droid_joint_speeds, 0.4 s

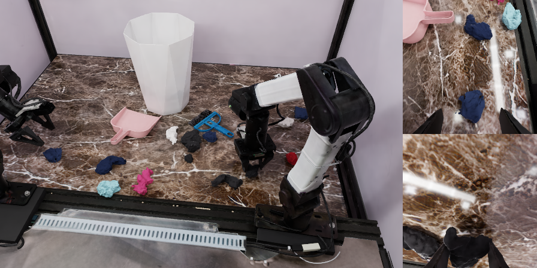R joints 37 83 42 -53 1 14, 162 -290 32, -6 -3 -100, 34 -94 1, 44. L joints 7 71 39 -64 37 99, 164 316 90, -1 -61 -79, -100 1 1, 64. Camera -486 -221 767, 72 9 -69, 12 -99 0

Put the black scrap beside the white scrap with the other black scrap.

[0.00, 0.06, -0.08, 0.14, -0.01, -0.01, 0.61, 0.00, 0.00, 0.00, 0.00, 0.00, 0.00, 0.33]
